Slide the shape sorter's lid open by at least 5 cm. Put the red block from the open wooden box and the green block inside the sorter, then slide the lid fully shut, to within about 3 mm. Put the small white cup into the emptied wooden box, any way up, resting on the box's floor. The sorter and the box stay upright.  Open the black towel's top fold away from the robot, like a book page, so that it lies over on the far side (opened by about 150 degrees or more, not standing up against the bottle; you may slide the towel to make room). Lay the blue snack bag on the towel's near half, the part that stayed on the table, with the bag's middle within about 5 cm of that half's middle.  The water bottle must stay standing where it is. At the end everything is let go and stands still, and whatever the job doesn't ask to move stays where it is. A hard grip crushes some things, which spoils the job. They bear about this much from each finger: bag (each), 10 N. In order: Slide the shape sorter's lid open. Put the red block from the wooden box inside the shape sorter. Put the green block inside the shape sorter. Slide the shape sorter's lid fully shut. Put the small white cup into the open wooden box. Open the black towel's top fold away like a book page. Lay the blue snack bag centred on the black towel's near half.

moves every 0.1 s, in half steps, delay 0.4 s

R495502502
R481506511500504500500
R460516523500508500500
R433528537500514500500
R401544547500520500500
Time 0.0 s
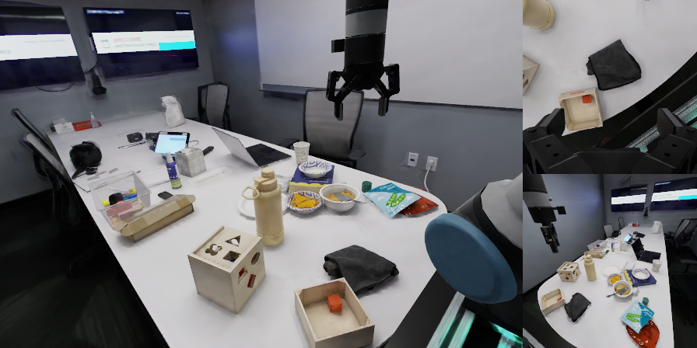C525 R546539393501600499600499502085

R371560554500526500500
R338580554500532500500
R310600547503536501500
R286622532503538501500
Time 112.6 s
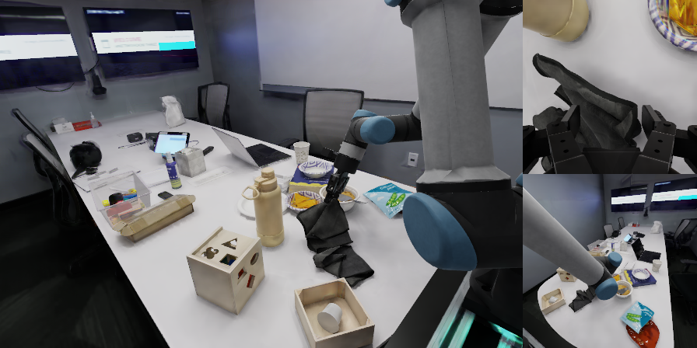C525 R541619439458588478550542576058

R506450504
R504454505
R504466505
R504478505
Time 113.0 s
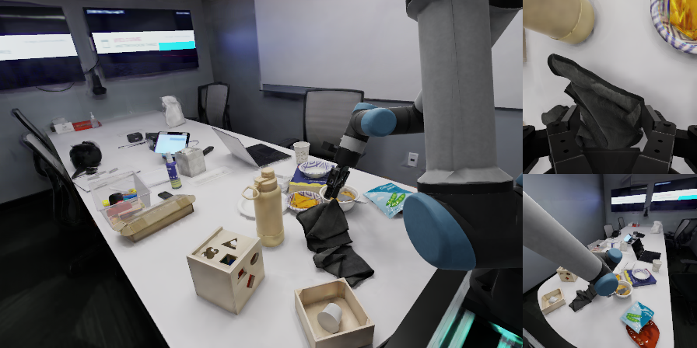C525 R542614439458588478550542576058

R504486505
R504492505
R503496503
R503498503
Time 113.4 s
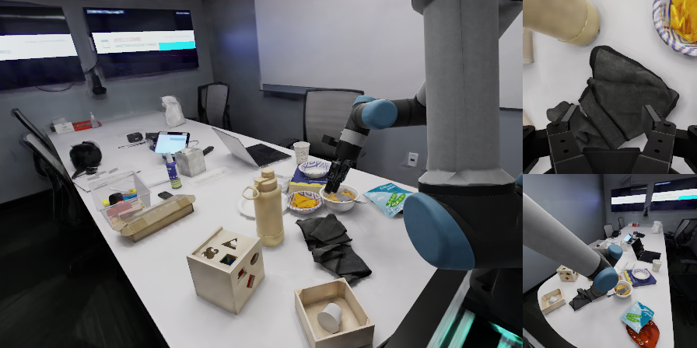C525 R542609439458588478550542576058

hold
hold
hold
hold
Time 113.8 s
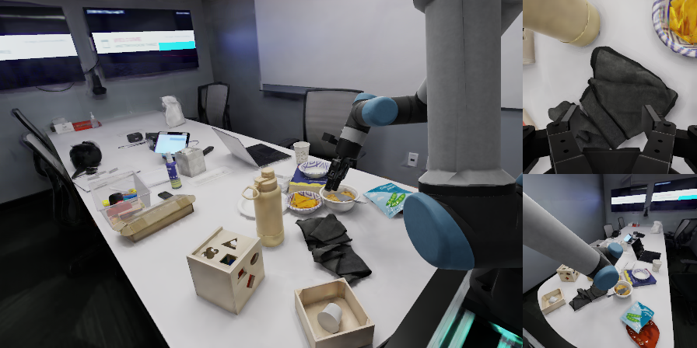C525 R542607440458588478550542576058

hold
R509504505498504501500
R539508522495518502500
R583514543490538507500
R638520567483562510500
R693528581476584515500
R744532587472602520500
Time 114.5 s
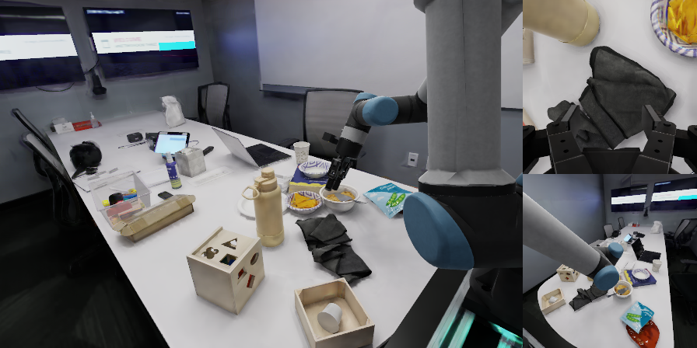C525 R543607440458588479550542575058

R702526566477584517500
R731528558476594520500
R751530544476600524500
R703524531480580520500
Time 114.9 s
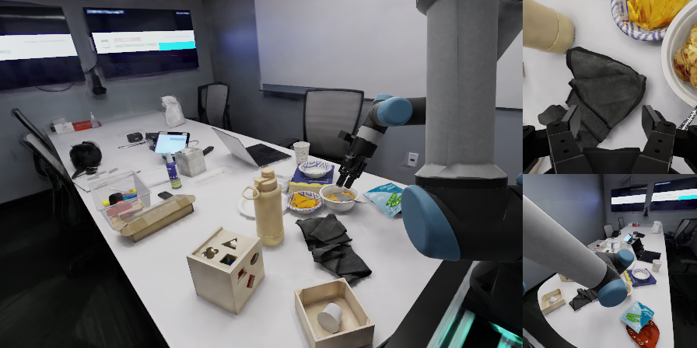C525 R558609447451586484564548560058

R724526519479588523500
R731524505480588524500
R737524493481590526500
R719522484485584525500
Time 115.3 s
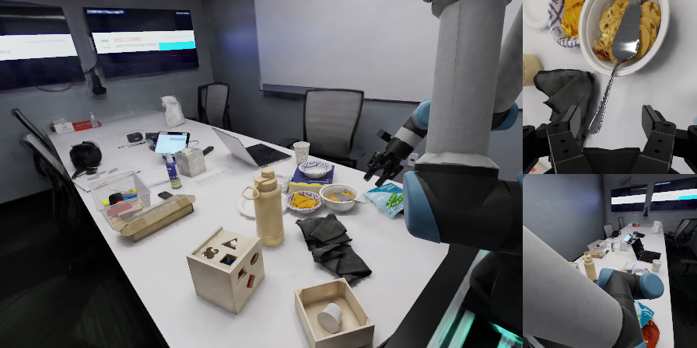C525 R586612455441580497577558526058

R672518481488566521500
R613512484493544514500
R565510488495526509500
R532506494498514505500
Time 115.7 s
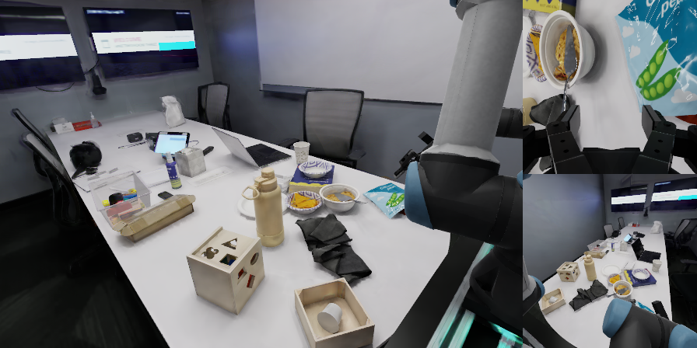C525 R613615457435575514575566493058

R514506496497506503500
R504504498
R499504498
hold
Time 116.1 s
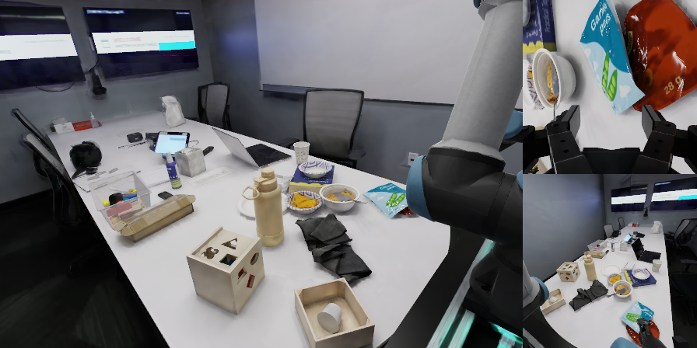C525 R630616455435571526567570475058

hold
hold
hold
hold
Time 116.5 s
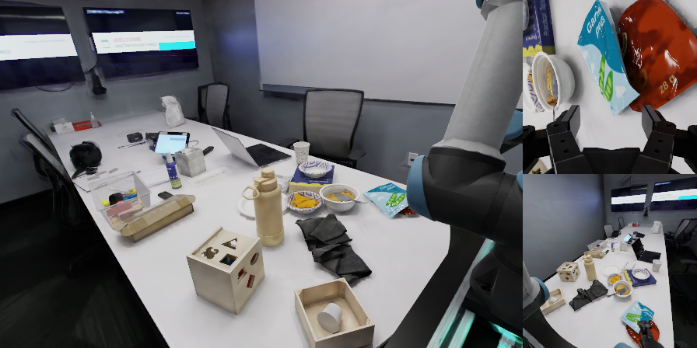C525 R631617455435571526566570473058

hold
R500510500506500508468
R500522500507500516468
R502532499511500524468
R502534499511500524490
R504538498512500525482
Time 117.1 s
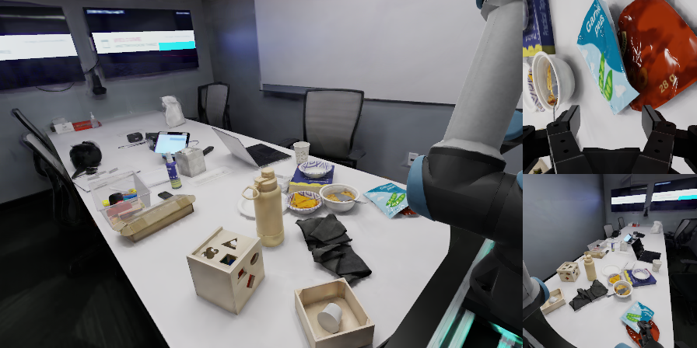C525 R631617455434571526565571473058

R504540498512500527500
R504544498513500529500
R504540498512500527500
R504540498513500529500
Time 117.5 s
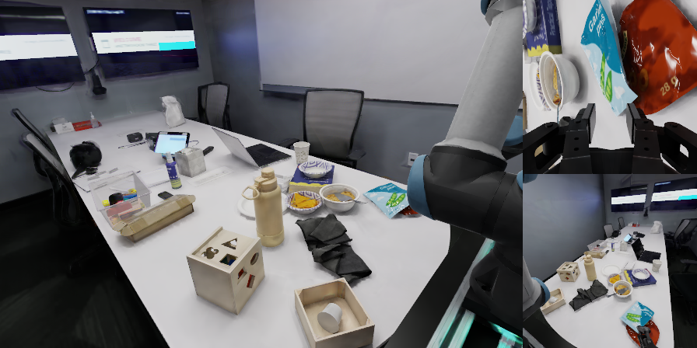C525 R631620455429564529559577476028

R504542498511500530500
R504544498512500532500
R502540499511500528500
R493532503509502520500
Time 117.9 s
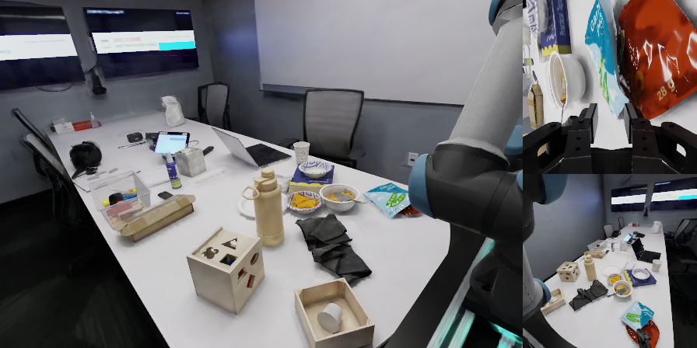C525 R631625455422554532550584480026

R483526506506502513500
R477520508503502507500
R474516510
R472514511
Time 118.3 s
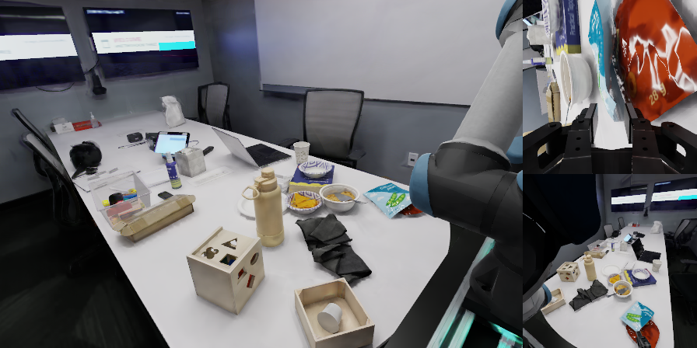C525 R631630455416542534539591484026

R476510509
R476508509
R475504507
R476502506
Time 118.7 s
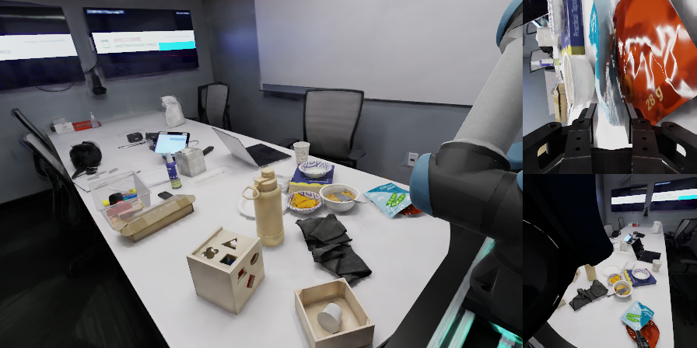C525 R629633456414538535535593485026

R476502506
R478502505
R481502506
R483500506
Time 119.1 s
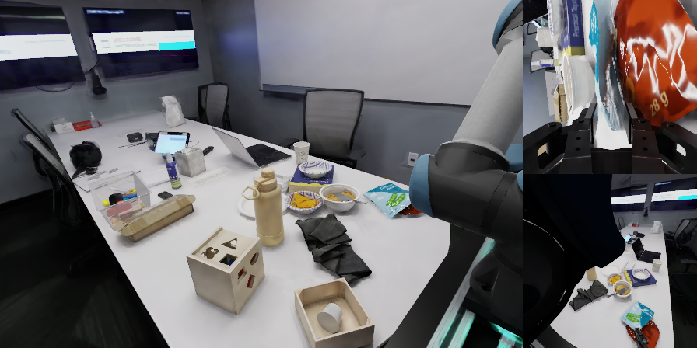C525 R627634457414538535535593485026

R485500505
R485500505
R486500502
R486500502
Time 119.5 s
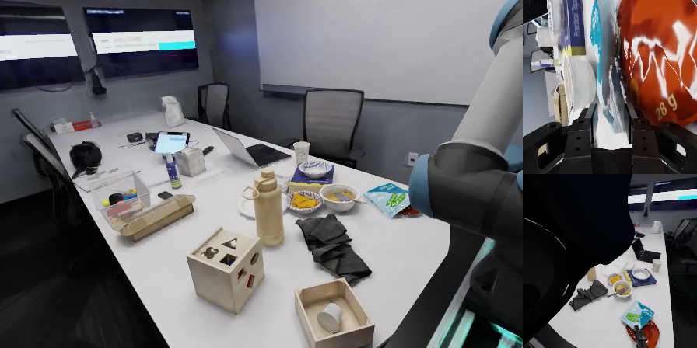C525 R624634458414538535535593485026

R487500501
R488500503
R490500502
R490500502
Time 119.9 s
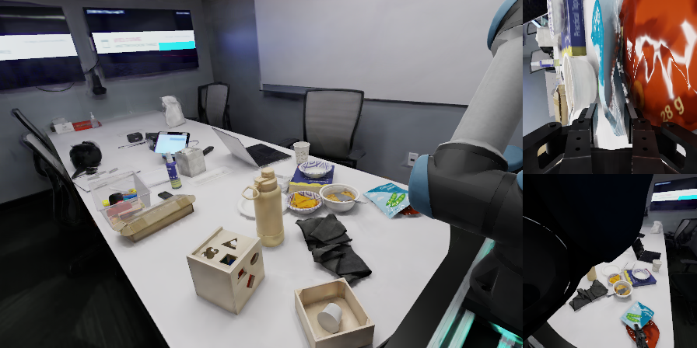C525 R623634458414538535535593485026

R490500502
R490500502
R490500502
R490500502
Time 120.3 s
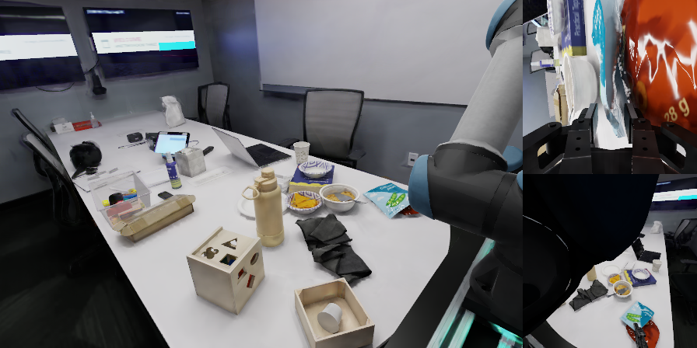C525 R622634459414538535535593485026

R488500503
R490500502
R492500501
R494500501
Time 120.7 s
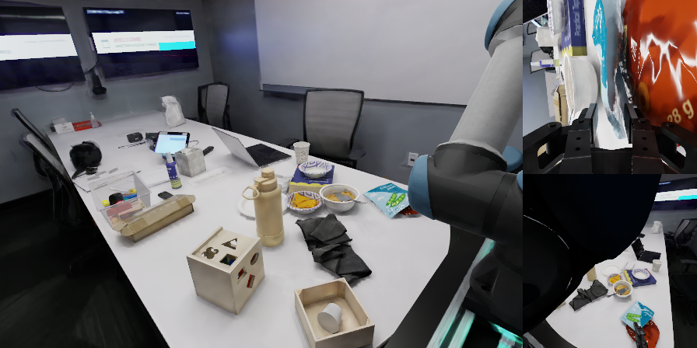C525 R621634459414538535535593485026

R496500500
hold
hold
hold
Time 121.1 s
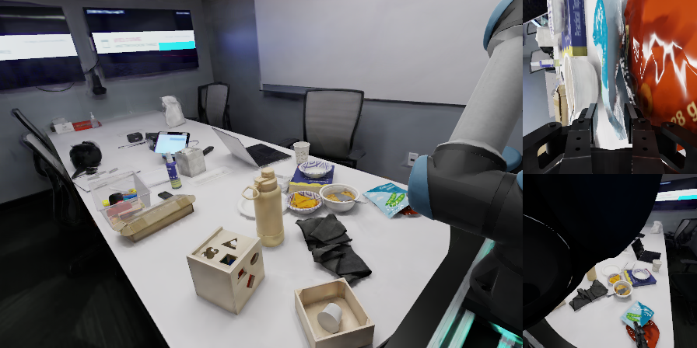C525 R620634459414538535535593485026

hold
hold
hold
R502500499500500500484
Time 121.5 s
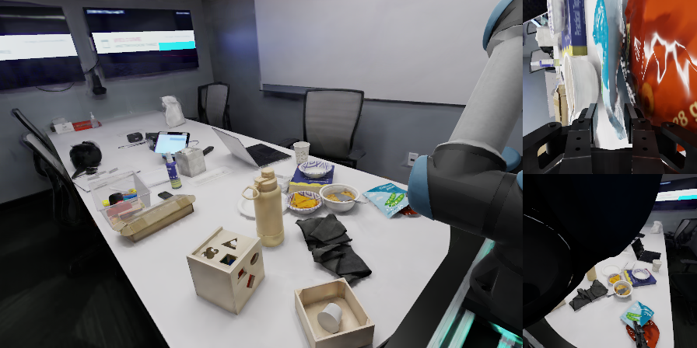C525 R619634459414538535535593485026

R502500499500500500484
R502500499500500500484
hold
hold
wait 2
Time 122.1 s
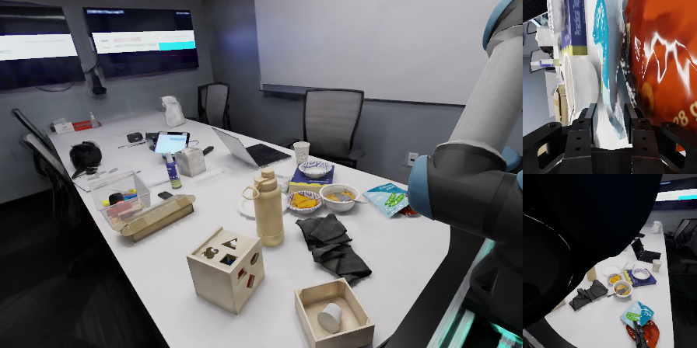C525 R619634459414538535535593485020

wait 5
R500488500
R500476500
R500464500
R498456501
R498452501
R498450501502500504500
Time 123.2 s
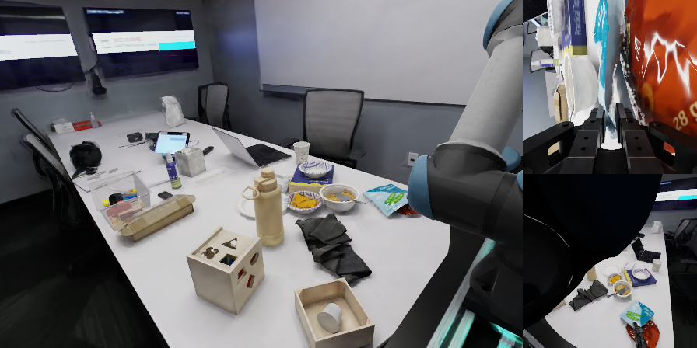C525 R620634459414538535535593485010

R497448499502500505500
R497448499504500509500
R498446501505500511500
R500454500505500511500
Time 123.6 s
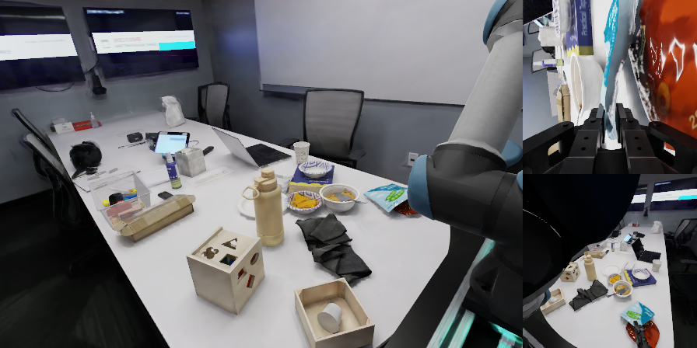C525 R620629459414538535535593485010

R501452502505500511500
R501452502506500513500
R501450502506500513500
R501448502507500515500
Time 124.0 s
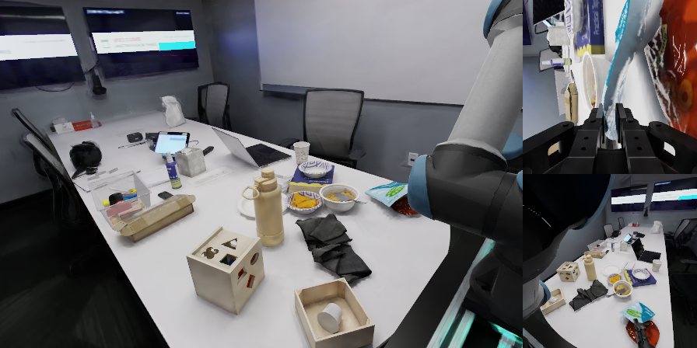C525 R619623459413534535532594487010

R501454502506500513500
R501454502506500513500
R501452502505500511500
R501450502506500513500
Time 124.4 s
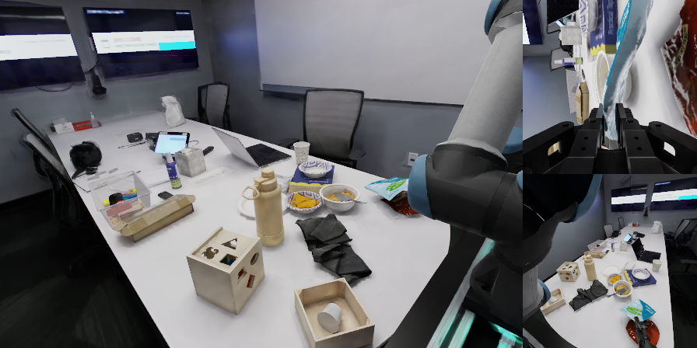C525 R619618459411529536527596489010

R501448502506500513500
R501454502505502511500
R501466502506502508500
R501478502
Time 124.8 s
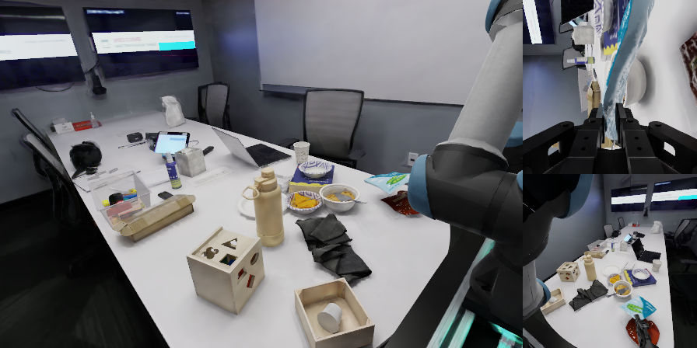C525 R619612459410523536521597491010

R501486502
R501492502
R501496502
hold
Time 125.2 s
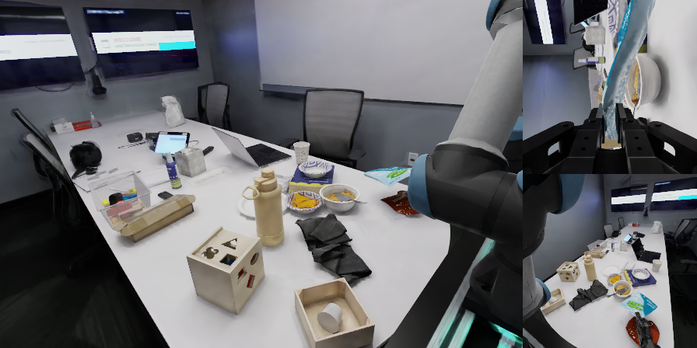C525 R619607459409518537517598493010

hold
hold
hold
hold
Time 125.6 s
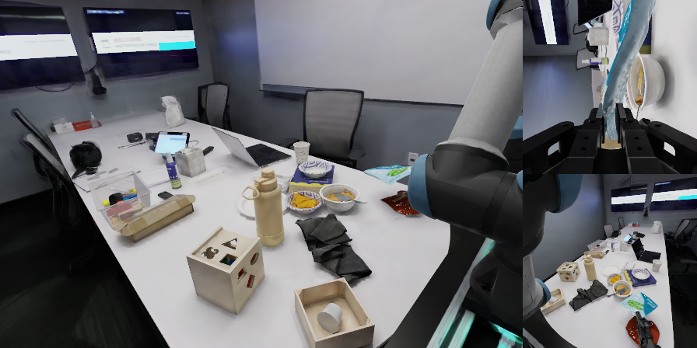C525 R619606459409517537516599494010

R475498487499494498500
R412494452498478495500
R324488393498456490500
R241484321498432486500
R274488337497440488500
R332492372499454492500
R311492327498444490500
R285494268499430487500
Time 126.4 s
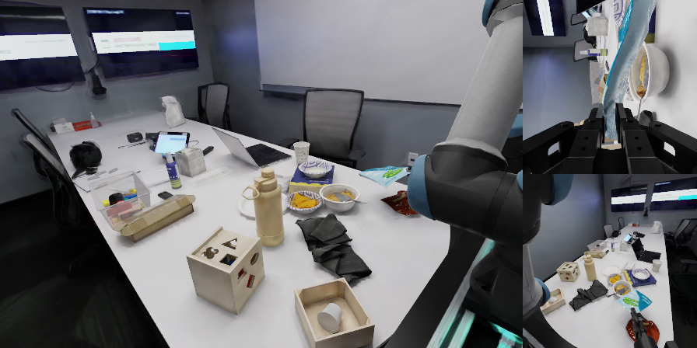C525 R610605454407519530518598495010

R317496296499440489500
R366498341500454491500
R370500315500450491500
R376500299500446491500
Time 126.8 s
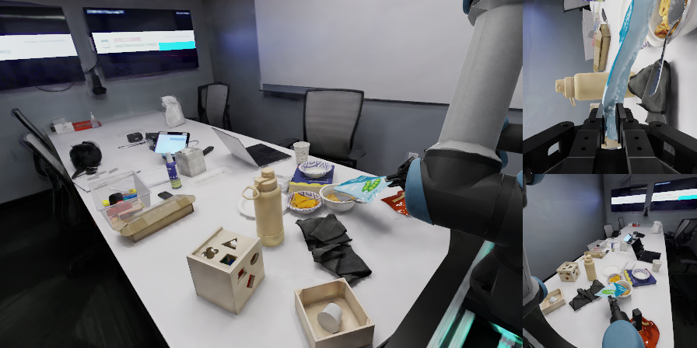C525 R585603436403524507524597499010

R389502309500450491500
R418502353499462494500
R450502404500476496500
R473502446499486498500
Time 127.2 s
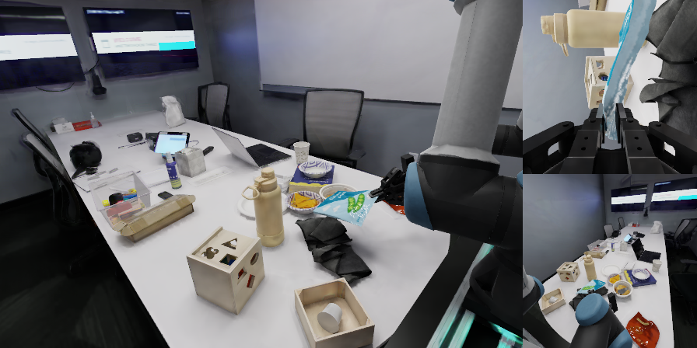C525 R565603413405528485527596505010

R487502471500492500500
R493500484
R495500489
R497500493
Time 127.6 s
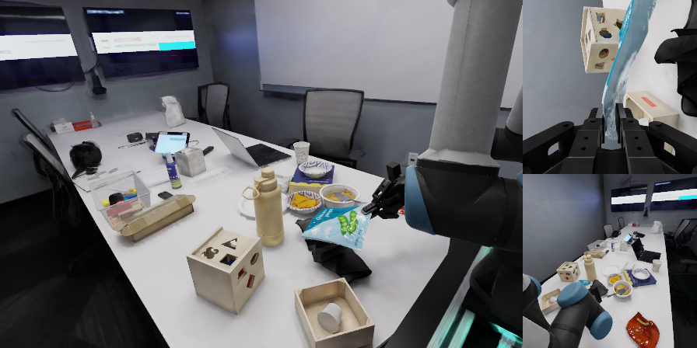C525 R554603394410531470529595510010

R498500496
hold
hold
hold
